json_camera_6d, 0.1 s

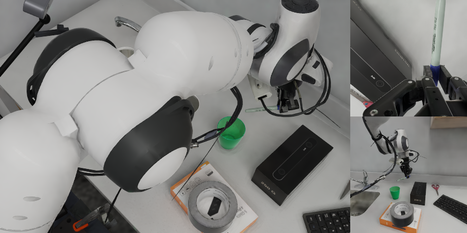R 288 -29 942, 15 55 82, -12 -82 56, 13. Camera 897, 0 -56 -83
{"arm": {"position": [0.288, -0.029, 0.942], "rotation": [-0.981, 0.182, 0.061, -0.116, -0.818, 0.563], "gripper": 0.013}}

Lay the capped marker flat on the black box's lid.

{"arm": {"position": [0.311, -0.009, 0.911], "rotation": [-0.964, 0.265, 0.019, -0.212, -0.812, 0.544], "gripper": 0.000}}
